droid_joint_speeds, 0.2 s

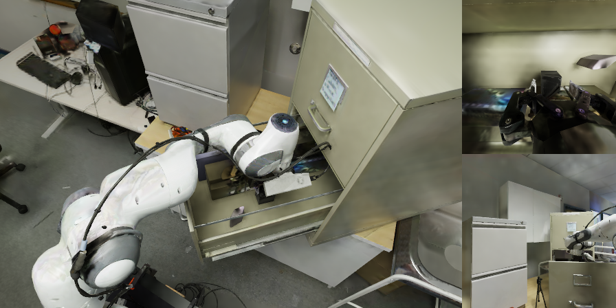R joints 17 16 -42 -97 13 109 -72, 594 -213 241, 4 3 -100, -69 72 -1, 79. Camera 110 -346 1106, 51 30 -81, 50 -87 -1

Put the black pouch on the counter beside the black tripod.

[-0.01, 0.01, 0.02, -0.08, 0.01, 0.09, -0.01, 0.00]
